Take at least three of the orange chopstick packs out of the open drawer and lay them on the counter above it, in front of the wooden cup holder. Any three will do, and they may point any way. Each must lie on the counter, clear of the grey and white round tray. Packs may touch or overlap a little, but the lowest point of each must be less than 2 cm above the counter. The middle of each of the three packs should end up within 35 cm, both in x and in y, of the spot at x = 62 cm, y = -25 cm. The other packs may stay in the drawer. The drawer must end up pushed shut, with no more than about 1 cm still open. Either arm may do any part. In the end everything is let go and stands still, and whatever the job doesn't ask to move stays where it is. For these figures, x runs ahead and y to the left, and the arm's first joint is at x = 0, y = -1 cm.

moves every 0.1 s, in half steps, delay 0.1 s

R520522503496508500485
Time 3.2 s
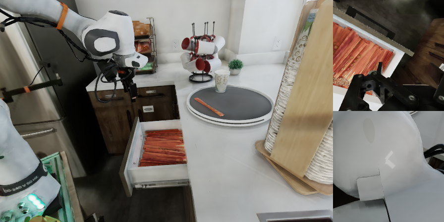C530 R453579426489598519452478585088e376467343

R540544505492518498485
R560564510490526498488
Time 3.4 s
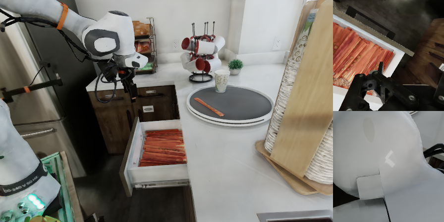C530 R453580426490598519453479586080e376467344

R558558508490524498500
R566562508488524498485
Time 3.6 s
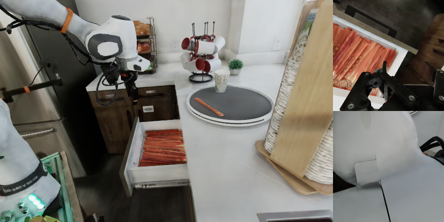C530 R456584426491598518458480589072e379467346

R572562510486526496485
R578566510484530496488
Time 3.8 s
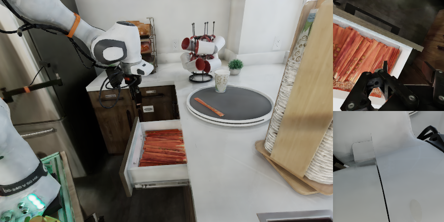C530 R460588427492598516463482591065e384468350

R564554510488524496500
R566558512488526498486
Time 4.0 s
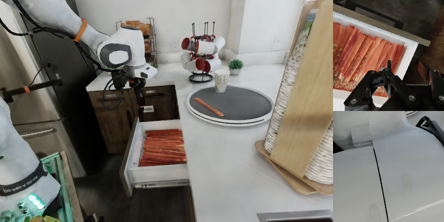C530 R464593427494599513469486594058e388469354

R570560512488528496486
R578566512486530496488
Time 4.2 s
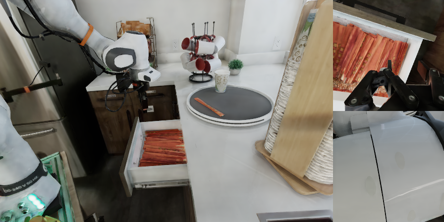C530 R467597428495599511474488596051e392470357

R564554510488524496500
R566560510488524496485
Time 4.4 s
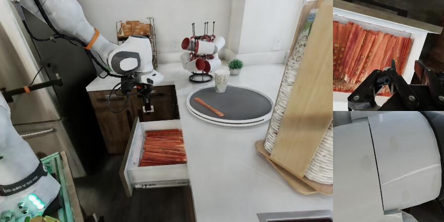C530 R472601428496600508481491598043e396472361

R570564508488526496485
R578570508488528496487
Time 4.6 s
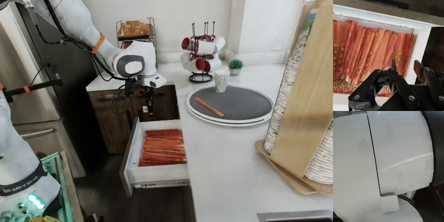C530 R475606429497600506486493599036e400474364

R564558508490522496500
R562566508490518496500
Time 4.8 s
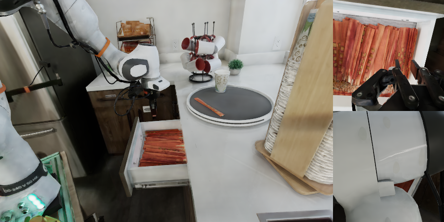C530 R479610429498600504492496600028e405477367

R560572510492518496500
R560576510492518496500
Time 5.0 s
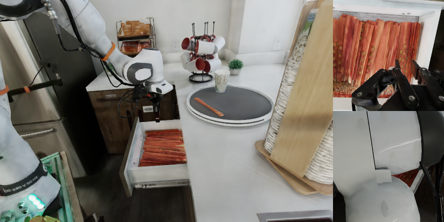C530 R483615430498600502497497600028e408480370

R552564509492514496500
R546560509494510496500
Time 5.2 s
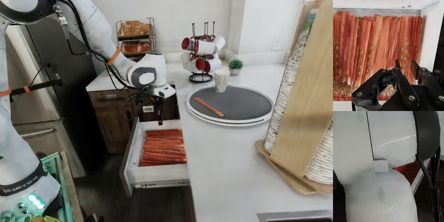C530 R486620430498600501501499600028e412483373

R538554509494506496500
R532546507496506496500
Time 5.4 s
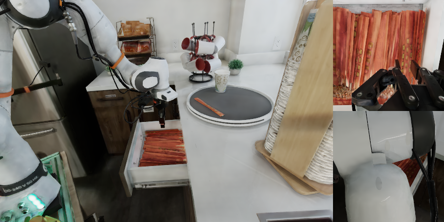C530 R488625431498600500502500600028e415486376

R528540505496504496500
R526534503496504496500
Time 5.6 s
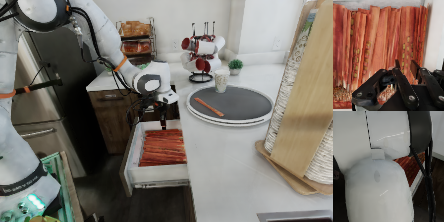C530 R489628431498600500503500600028e417488377

R524528503
R522524503
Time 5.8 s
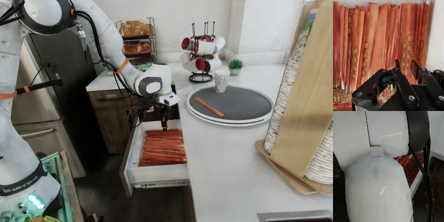C530 R490631431498600500504500600028e419490378

R520520503
R520520501
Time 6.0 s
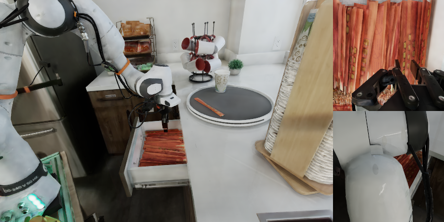C530 R491632431498600499504501600028e419491379

R518520500
R516516500
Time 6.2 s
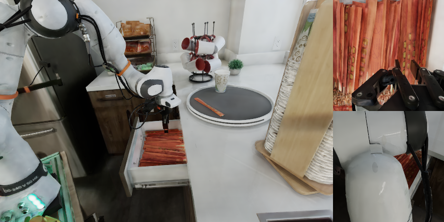C530 R492633432499600499504501600028e420492380

R514510500
R514506500
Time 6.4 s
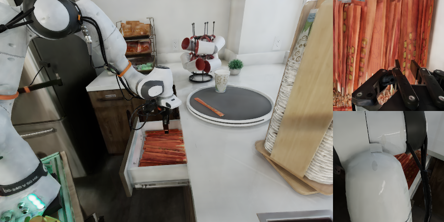C530 R492635432499600499504501600028e421493380

R512502498
R512500498
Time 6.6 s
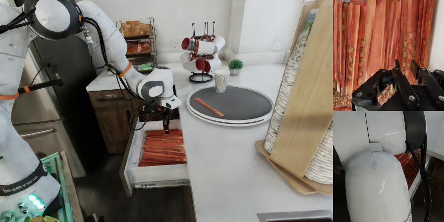C530 R492635432499600499504501600028e421493381

R508502498
R506502498
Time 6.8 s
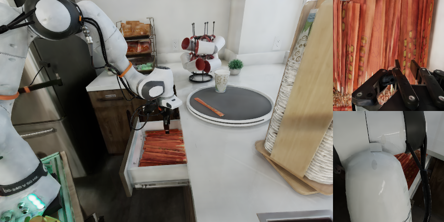C530 R493635432499600499505501600028e421493381

hold
hold
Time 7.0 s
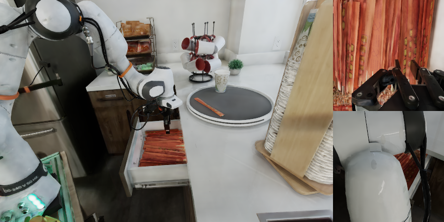C530 R494635431500600499505501600028e421493381

hold
hold
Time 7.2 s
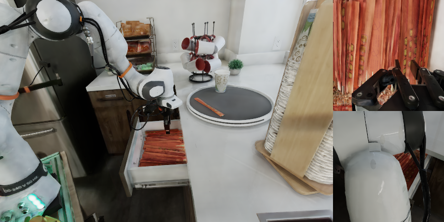C530 R494635432500600498505502600028e421494381

hold
R500520500
R500542500
R500552500
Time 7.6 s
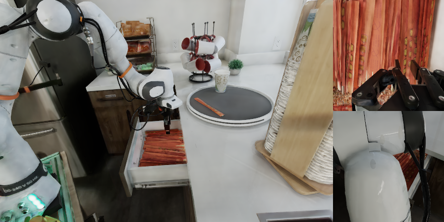C530 R494636431500600498505502600028e422494381

R500556502
R500542502
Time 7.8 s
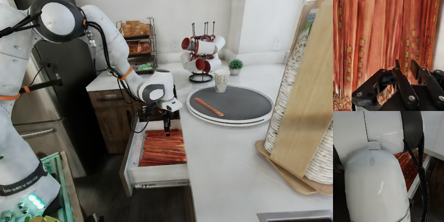C530 R494640431500600498505502600028e423496382

R502528502
R502516502
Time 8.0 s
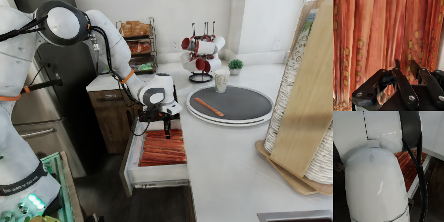C530 R494643431500600498505502600028e424498384

R500510500
R500510500502500502514
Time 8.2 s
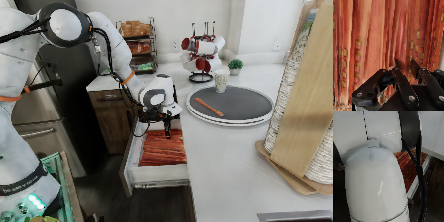C530 R494645431500600498505502600028e424499384

R500514498502500502514
R498518498502500502522
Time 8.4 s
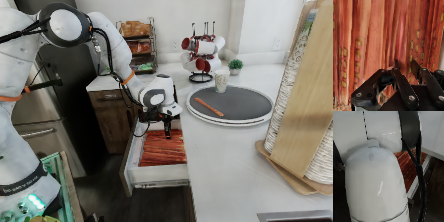C530 R494645431500600498505502600035e425499384

R500520498502500502512
R500518502502500502505
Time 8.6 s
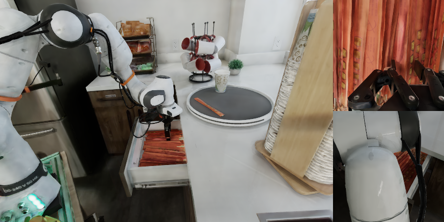C530 R494646431501600498505502600046e425500384

R500516504
R500514508502500502483
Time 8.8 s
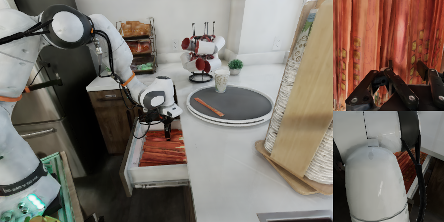C530 R494646431501600498505502600050e425500385

R498518508502500502488
R496516508502500502460
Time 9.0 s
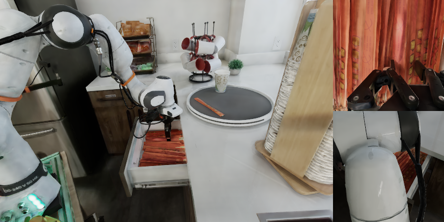C530 R494646431501600498505502600040e425500385

R494516504500500504464
R494516502500502504465
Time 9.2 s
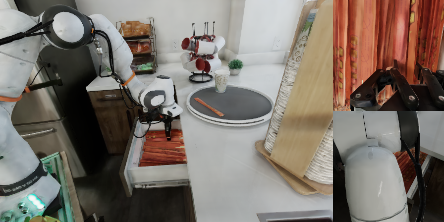C530 R495646432501600498504502600032e425500385

R494520502500502504471
R494514502500502504471
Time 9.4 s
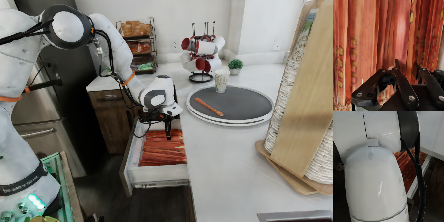C530 R495646432501600498504502600029e425500385

R494508502500502504471
R492496502
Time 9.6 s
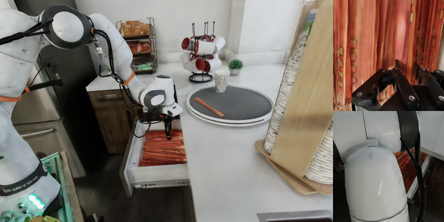C530 R495646432501600498504502600028e425500385

R492484502
R492462502
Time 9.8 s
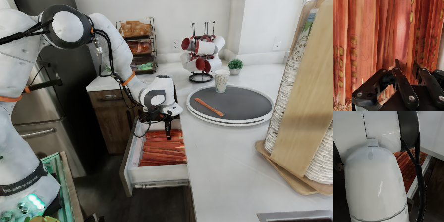C530 R495645432501600498504502600026e425500385

R492442502500500504475
R490450500500500504479
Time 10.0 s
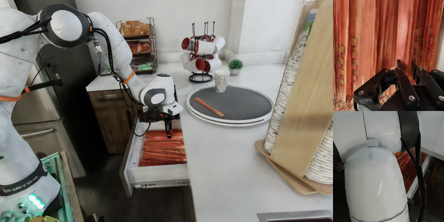C530 R495643432501600498505502600019e424499384

R486460498500500504483
R482472494500500504484
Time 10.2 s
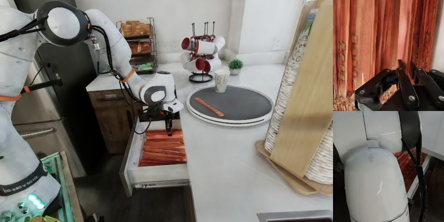C530 R496641433502600499505501600016e424498384

R482482492498500506484
R480484489498500506490
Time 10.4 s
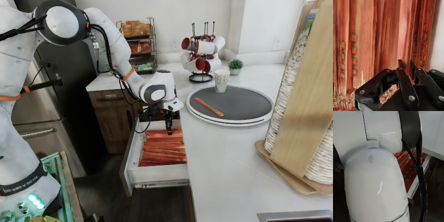C530 R496640434502600499504501600016e423497383

R480484489
R484484492
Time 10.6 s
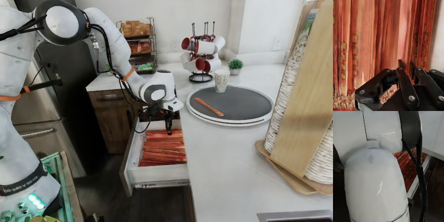C530 R496640433501600498504502600016e423497383

R486486494
R490490496
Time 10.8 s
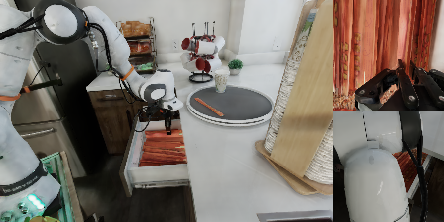C530 R495639433500600498505502600016e423496383

R492496498
R496500500
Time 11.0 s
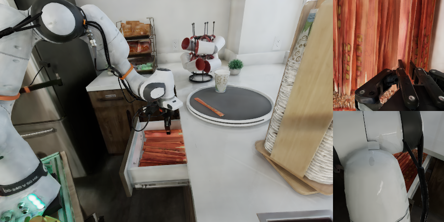C530 R494637432500600498505502600016e422495382

R498504502
R500504502
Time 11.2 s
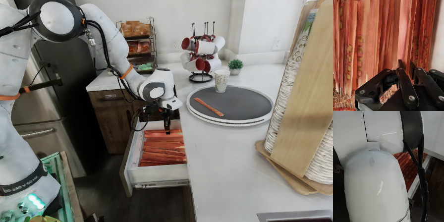C530 R494637432500600498505502600016e422495382

R502504504
R504502504
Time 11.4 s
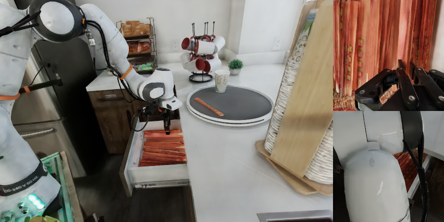C530 R493637432500600498505502600016e422495382

R504502504
R504502504
R504502504
R504502504
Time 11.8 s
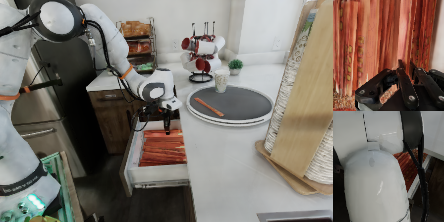C530 R493637432499600498505502600016e422495382

R504502504
R496496492502516498490
R489492480502532498490
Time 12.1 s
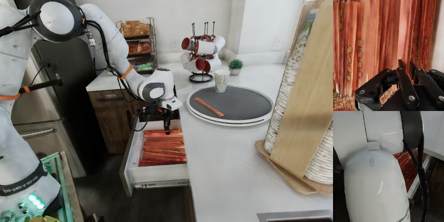C530 R493637432499600498505502600015e422495382

R481486467502546498490
R473480459500554498490
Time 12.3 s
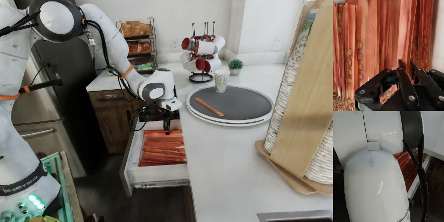C530 R493638431499600499512501599015e422494382

R467474455500558496490
R465470455500560496490
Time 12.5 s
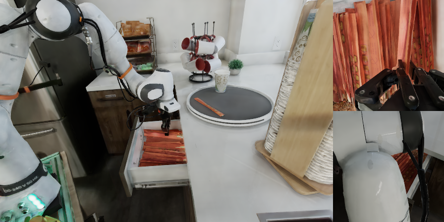C530 R492637429498600499525501597015e420493382

R463468455500560496490
R463468453500560496490
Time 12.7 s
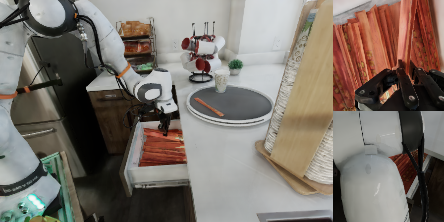C530 R490636426499600499538501592015e418491381

R465456449500560496490
R465442447502560496490
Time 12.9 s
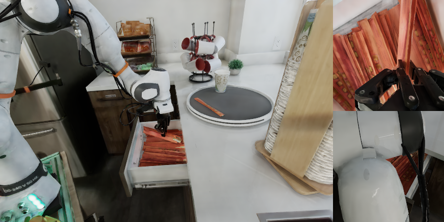C530 R488634423499600499551502586015e416488380

R474404443502550496490
R480370441502542498490
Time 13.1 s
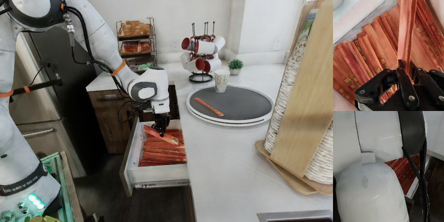C530 R487631419499600499562501578015e413485378

R490348436502534498490
R498338428502530498490
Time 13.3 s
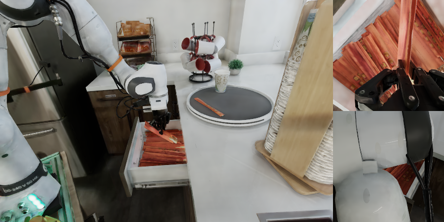C530 R487623416500600500569500572015e409481373

R518372424502522494490
R534408423504516492490
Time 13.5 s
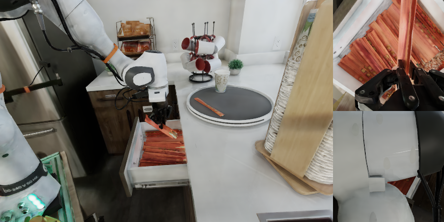C530 R489611412501600502574498567015e404476367

R546444425504512492490
R538472441500506494490
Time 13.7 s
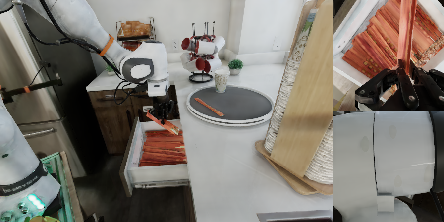C530 R492603408503600505577495564015e401474362

R550488443500502492490
R561492448504500490490
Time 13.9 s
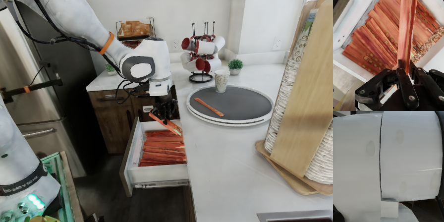C530 R495601403505600505578493562015e400473360

R579492446506500488490
R573496454506500488490
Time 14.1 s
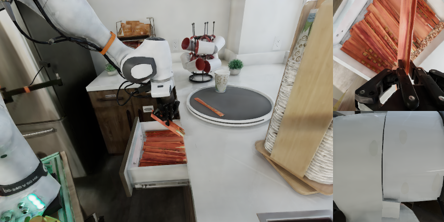C530 R498601400506600507578491562015e401473359

R581498454504500488490
R587504454506500488490
